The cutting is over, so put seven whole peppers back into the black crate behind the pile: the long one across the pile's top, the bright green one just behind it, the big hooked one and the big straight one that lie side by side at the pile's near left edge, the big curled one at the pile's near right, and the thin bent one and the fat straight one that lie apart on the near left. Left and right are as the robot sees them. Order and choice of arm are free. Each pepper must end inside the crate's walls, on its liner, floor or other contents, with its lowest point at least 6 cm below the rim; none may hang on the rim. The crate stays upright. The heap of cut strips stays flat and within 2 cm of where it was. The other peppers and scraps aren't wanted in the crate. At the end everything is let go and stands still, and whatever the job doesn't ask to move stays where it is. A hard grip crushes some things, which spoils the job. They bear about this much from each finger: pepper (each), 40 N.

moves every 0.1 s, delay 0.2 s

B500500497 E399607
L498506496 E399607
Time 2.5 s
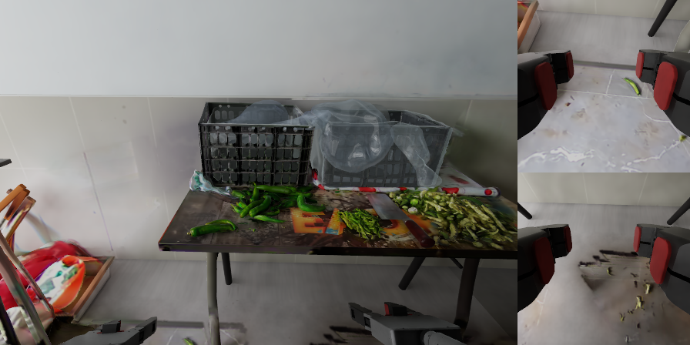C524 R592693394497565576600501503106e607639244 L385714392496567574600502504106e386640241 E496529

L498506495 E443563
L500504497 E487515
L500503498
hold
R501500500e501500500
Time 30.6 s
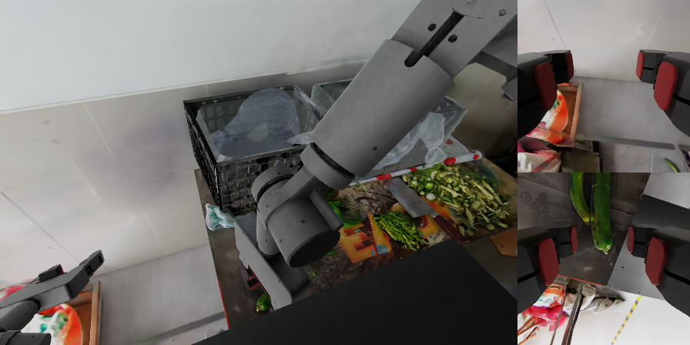C545 R505672305499600500557500418038e548508314 L344708347471568568593502537106e395635205 E480546

R499501500500500500495e505509514
R500501501500500500495
R500501501501501500495
R499501500501500500495
R499501500500500500495e504508512
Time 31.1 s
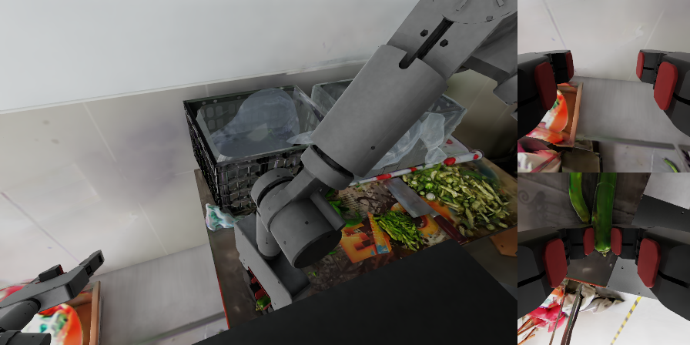C545 R505673304499600500556500417048e549510317 L344708347471568568593502537106e395635205 E480546

R499501501500500500495e506509515
R499501501500500500495
R499499501500500501495
R499498501500501501495
R499496501500501500495
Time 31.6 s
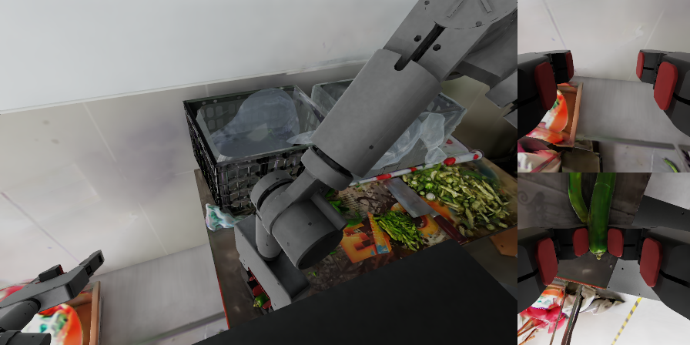C545 R506674304500600500557500418015e549512319 L344708347471568568593502537106e395635205 E480546

R499495501e506505511
R498492501e508504512
R499491501
R498490502500500501509
R498490502
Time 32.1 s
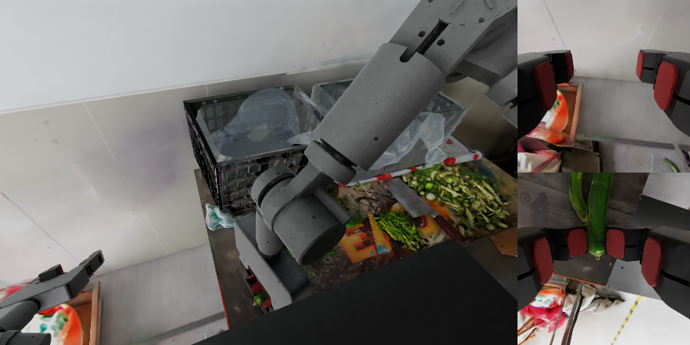C545 R505671304500600499557500418003e552512321 L344708347471568568593502537106e395635205 E480546

R499494502
R499498502
R499499502
R499499501
R498499501
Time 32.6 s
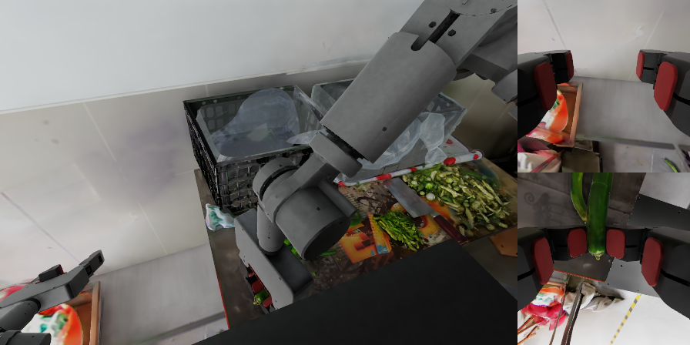C545 R505668304499600499557500418003e553511322 L344708347471568568593502537106e395635205 E480546

R498499502
hold
hold
hold
hold
hold
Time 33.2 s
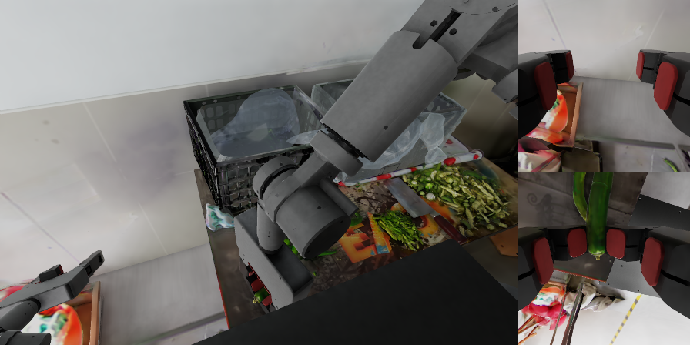C545 R505668304499600500557500418003e555510322 L344708347471568568593502537106e395635205 E480546

R501492500
R501485500
R500471501
R499461502
R498451512501496500500
R497445522503491500500
R496445531505488501500e523474487
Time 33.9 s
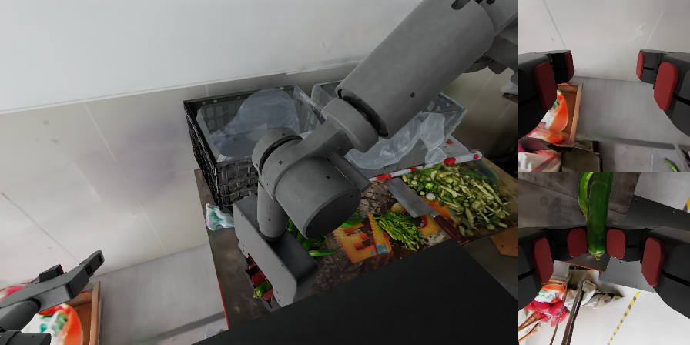C545 R506652305499600499559500419003e561504322 L344708347471568568593502537106e395635205 E480546

R496447534505487501500e521473482
R495446536505487501500
R495446536505487501500
R495447537505486501500e516482484
R495448537505486502500e513481479
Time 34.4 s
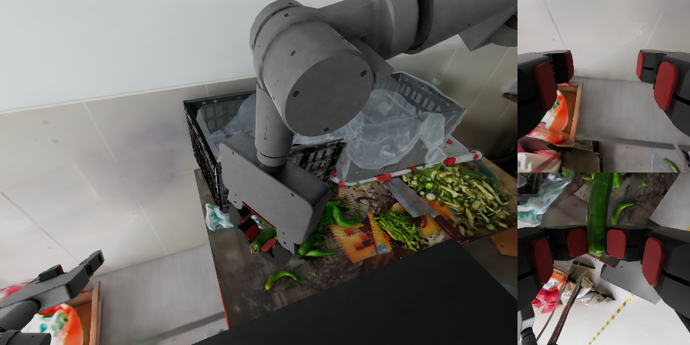C545 R503624324497600508576508436003e572495318 L344708347471568568593502537106e395635205 E480546

R494452541505486502500
R494457546506485501500
R491467552506484501500e500498498
R490476557506484501500e496500498
R489487560506485501500
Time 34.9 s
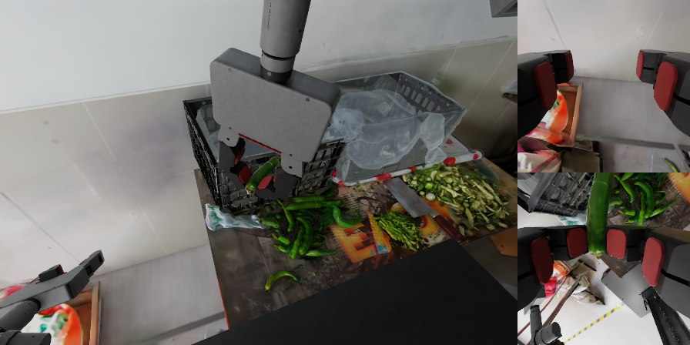C545 R499600347490598517591516461003e576492316 L344708347471568568593502537106e395635205 E480546

R488496562505485501500
R488502562505485501500
R488504562505485501500e485514510
R489518557504486501500e481516509
R488530551503487500500
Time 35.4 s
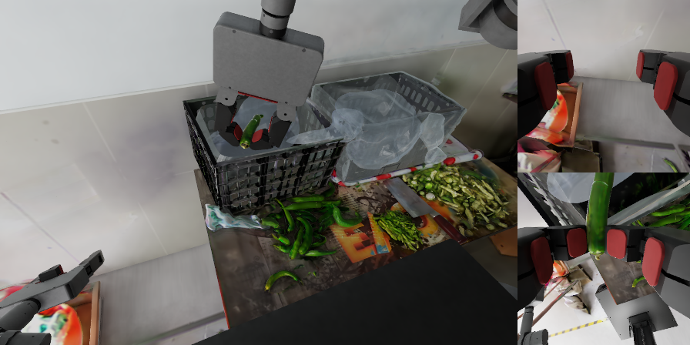C545 R494597381483596523597520489003e572500322 L344708347471568568593502537106e395635205 E480546

R493547531499493498500
R497559514496498496500
R498555505496500497500e474527506
R499546501497500497500e478522502
R499531500498500498500
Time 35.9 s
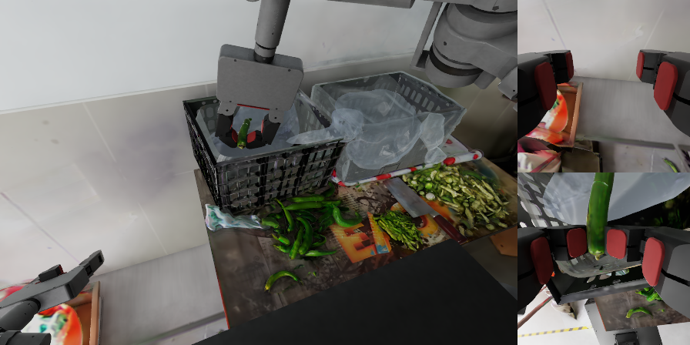C545 R491621395484597519599516500002e562512329 L344708346471568568593502537106e395635205 E480546

R499522500498499499500
R500516501
R500513500
R500511500
R500511500e498501499
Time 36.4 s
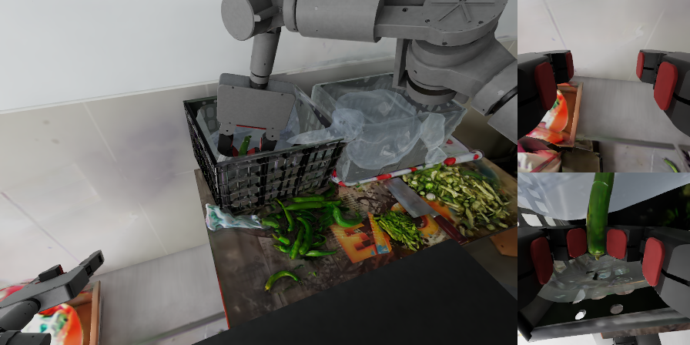C545 R490632396485597517599515501002e556519330 L344708347471568568593502537106e395635205 E480546

R500506500e497500498
hold
hold
hold
hold
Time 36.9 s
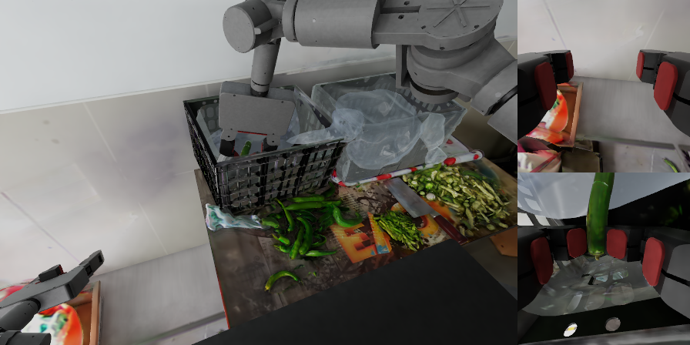C545 R491636396486598517599514500002e556520331 L344708347471568568593502537106e395635205 E480546

R499499501500500500540
R500499500500500500540
R500497500500500500526
R500495500500500500513
R500489500
R500485500501500501508
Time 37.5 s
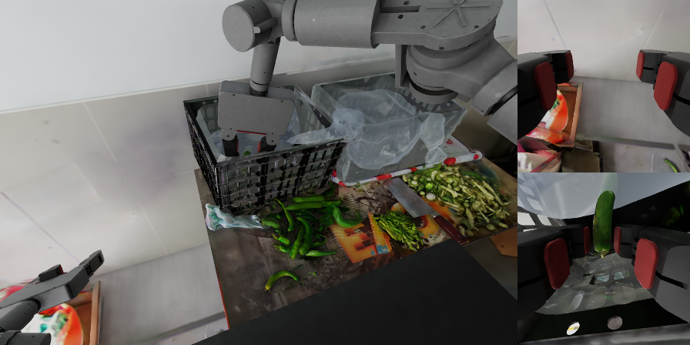C545 R490635396485597517599515500053e557518330 L344708347471568568593502537106e395635205 E480546

R500474499502500502500
R500464499503500502500
R501452499503500502506
R501444498504501503500
R505447485503504503511
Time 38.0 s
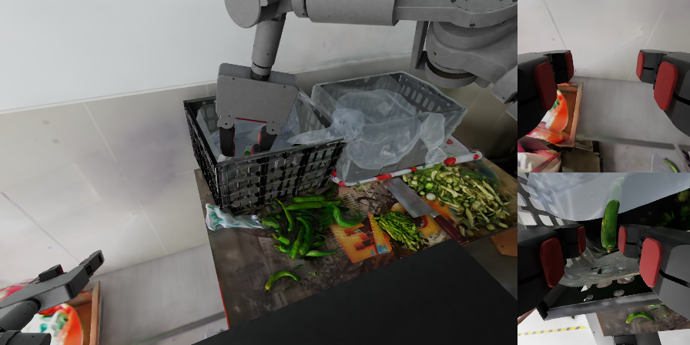C545 R490619395483596521598517501047e561510326 L344708347471568568593502537106e395635205 E480546

R510451474501508503500
R515468459497515501506
R519484450494521499518
R521492445493522499506
R520496443494521499516e505477464
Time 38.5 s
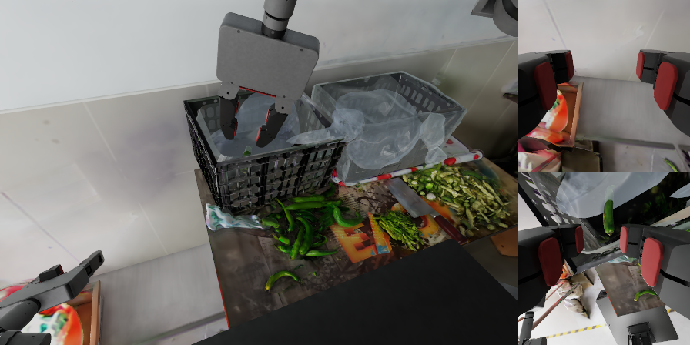C545 R496599379484596523596521480057e569494314 L344708347471568568593502537106e395635205 E480546

R520499444494521499506e504479464
R520502444493522499514
R519513447493522499507
R517524450494521499513
R514538459495518499505
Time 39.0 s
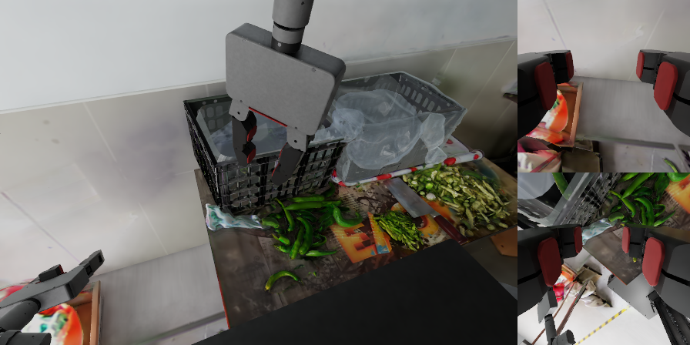C545 R507601349494599514580514442089e571485300 L344708347471568568593502537106e395635205 E480546

R510546467495516500511e502501505
R509551472495515500505e499505514
R508553476496514499510
R506554476496514499505
R508555476496514499509e484512514
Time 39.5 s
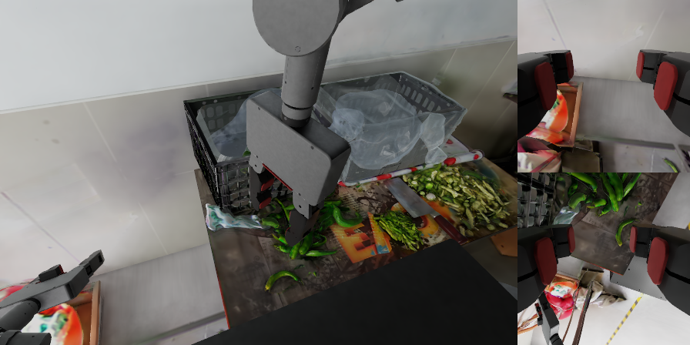C545 R512625331498600506559507420094e569485298 L344708347471568568593502537106e395635205 E480546

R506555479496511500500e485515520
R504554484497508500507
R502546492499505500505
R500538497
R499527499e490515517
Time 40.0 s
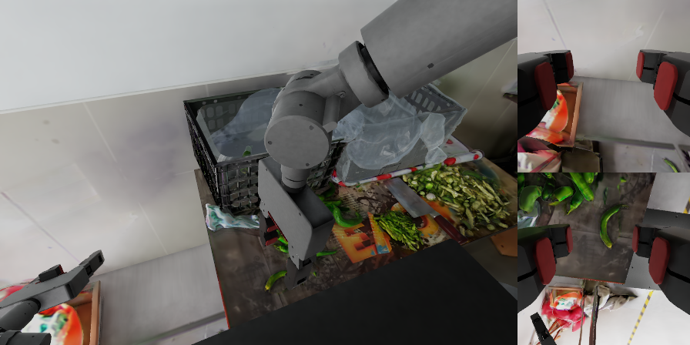C545 R515653322499600501543501410106e561492304 L344708347471568568593502537106e395635205 E480546

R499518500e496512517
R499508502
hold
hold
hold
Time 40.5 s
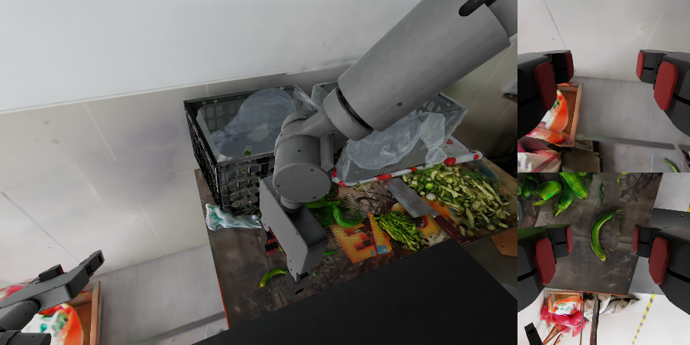C545 R516661321500600500543501410106e556497308 L344708347471568568593502537106e395635205 E480546

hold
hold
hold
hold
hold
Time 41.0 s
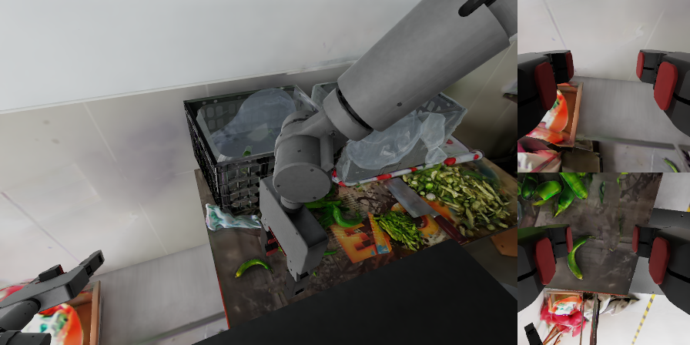C545 R516662321500600500543500410106e556497308 L344708347471568568593502537106e395635205 E480546

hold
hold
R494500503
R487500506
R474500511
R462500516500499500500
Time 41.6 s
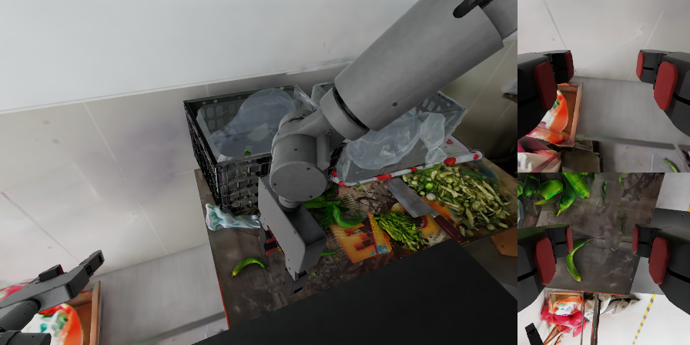C545 R512662323499600501542501409106e554500310 L344708347471568568593502537106e395635205 E480546

R461500516e485526518
R463501514499498499500e485527517
R474501510
R484501505
R493501502
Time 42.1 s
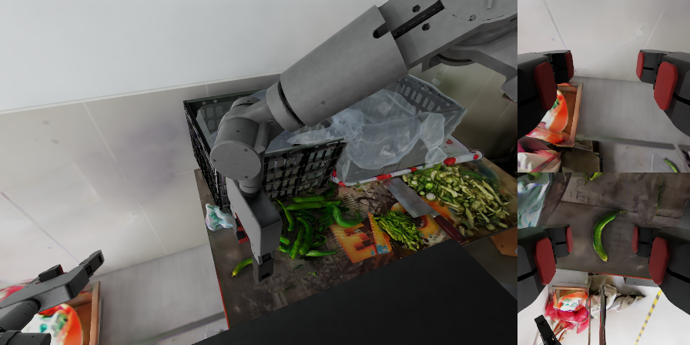C545 R493661332499600501544501410106e548509315 L344708347471568568593502537106e395635205 E480546

hold
hold
hold
R501503499500500500495
R501507498500501500495
R500509499500502500495
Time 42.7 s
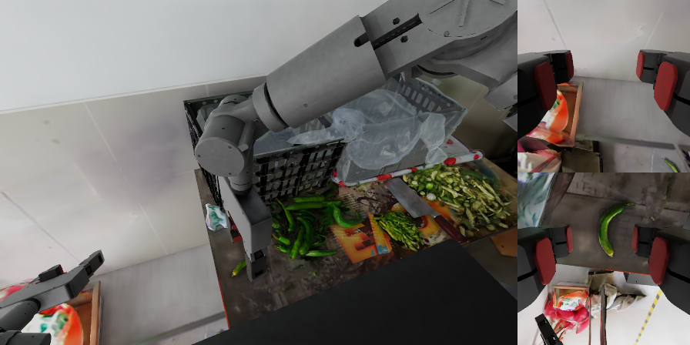C545 R492662332500600500544500410096e546512316 L344708347471568568593502537106e395635205 E480546

R500509499500501500495
R500509499500500500495e503507510
R500509500500500500495e504508512
R500508500500500500495
R500508500500500500495
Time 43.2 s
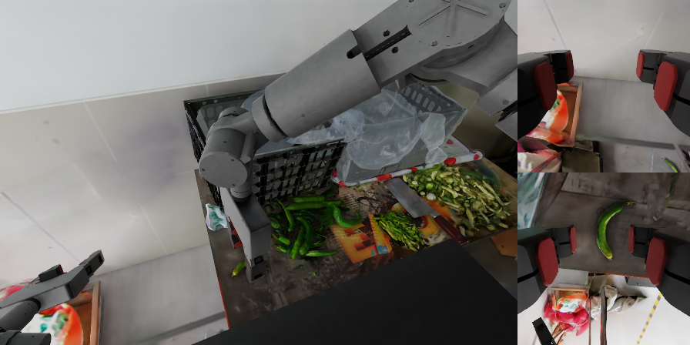C545 R493667331500600500543500410068e545515318 L344708347471568568593502537106e395635205 E480546

R500507500500500500495
R500505500
R500504500500500500495e504505509
R500505500500500500495e505506511
R500505501500500500495
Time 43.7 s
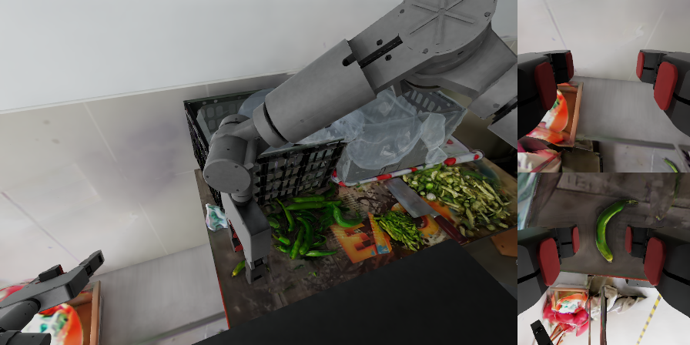C545 R492670331500600501544501410076e545517320 L344708347471568568593502537106e395635205 E480546

R501505501500500500495
R500504500500500500495
R499504500500501500495
R500503500500501500495e504505508
R500503500500500500495e505505509
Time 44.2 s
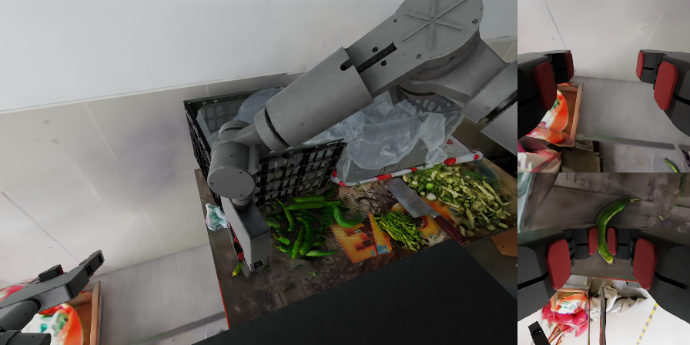C545 R492672330500600500543500410062e546520322 L344708347471568568593502537106e395635205 E480546

R500503500
R501503500500500500495
R500502499500500500495
R500502500500500500495
R500502500500500500495e505505508
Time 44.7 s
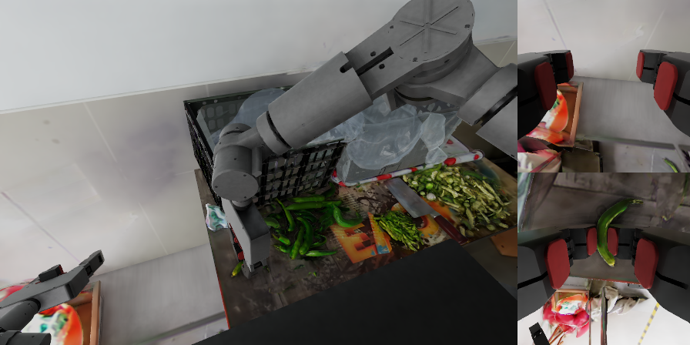C545 R492673331500600500543500410041e547522324 L344708347471568568593502537106e395635205 E480546

R500501500500500500495e506506509
R500501501500500500495
R500500500 B500500500
R500500500500500500511
R501502498500500500514
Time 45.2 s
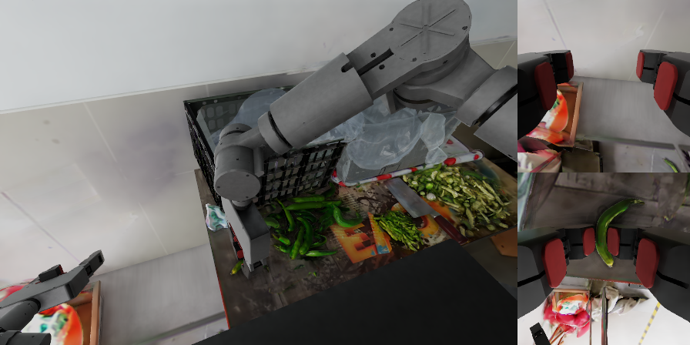C545 R492674332500600500543501410016e547522326 L344708347471568568593502537106e395635205 E480546

R500500500
R500498500
hold
hold
hold
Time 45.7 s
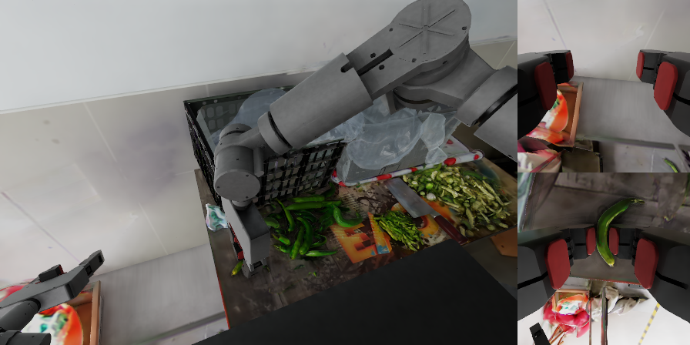C545 R492674332499600501543501410032e547522326 L344708347471568568593502537106e395635205 E480546

hold
hold
R501499500500500500496
R502499501500500500495
R501500501500500500496
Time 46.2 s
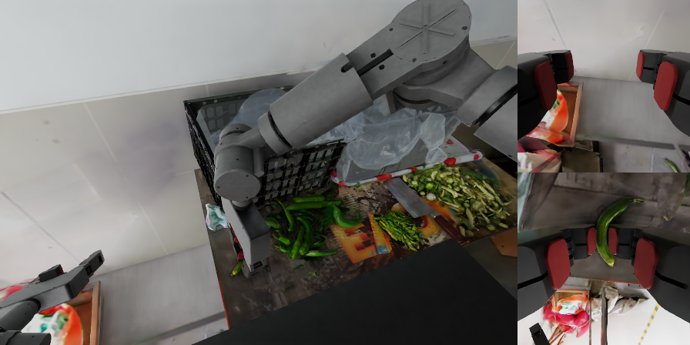C545 R492674331500600500543500410023e547523326 L344708347471568568593502537106e395635205 E480546

R500501500500500500495
R500501500500500500496e504505507
R500501500500500500495e505505508
R500502501500500500495
R500502500
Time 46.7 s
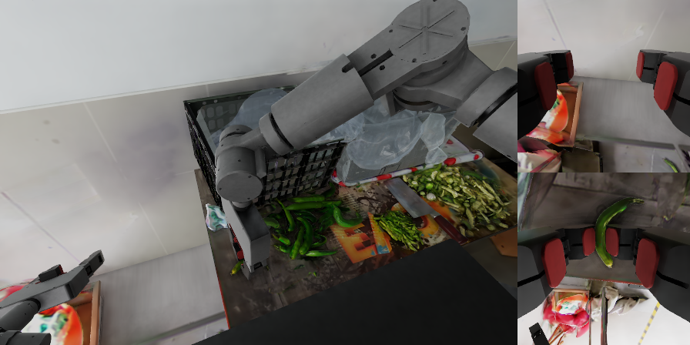C545 R492674332499600501543501410003e548523327 L344708347471568568593502537106e395635205 E480546

hold
hold
R500501500500500500509
Re505506508
R500500499e506506508
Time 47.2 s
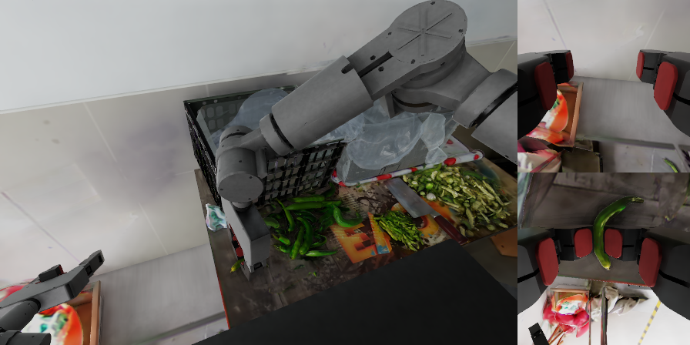C545 R492675331499600500543501410002e548524327 L344708347471568568593502537106e395635205 E480546

R501499500
R500496500
R500495500
R500492501
R500490501
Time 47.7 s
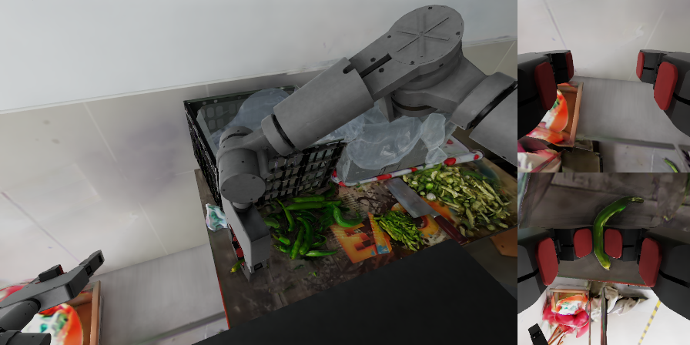C545 R492674331499600500543501410002e549525329 L344708347471568568593502537106e395635205 E480546

R500490500
R500490500e507500506
R500494500e506503507
R500498501
hold
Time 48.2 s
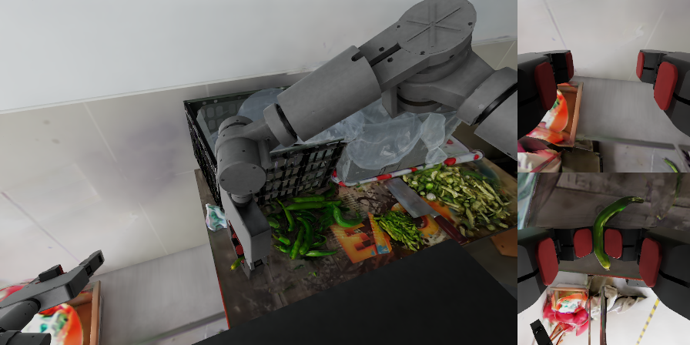C545 R492669331499600500543501410002e551523329 L344708347471568568593502537106e395635205 E480546

hold
hold
hold
hold
hold
